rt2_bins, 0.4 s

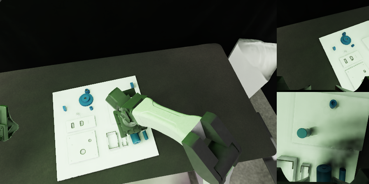R 291 -34 39, 24 6 -97, 17 -99 -2, 48. L 327 350 208, 65 -25 -72, -34 -94 2, 51. Camera 14 -4 827, 50 -9 -86, -19 -98 0

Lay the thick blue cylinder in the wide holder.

0 128 128 128 128 128 128 88 128 128 128 128 128 128 81
